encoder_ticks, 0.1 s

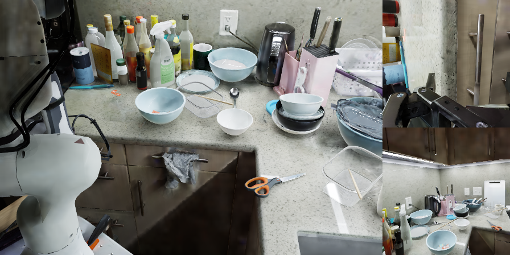R joints 41 23 21 -159 -141 111 82, 294 331 2, 82 34 -47, -41 -23 -88, 85. Camera -208 -515 766, 65 47 -60, 58 -81 0
2510,2313,2287,239,445,3313,2984,85

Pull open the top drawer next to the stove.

2510,2320,2285,245,444,3313,2982,81
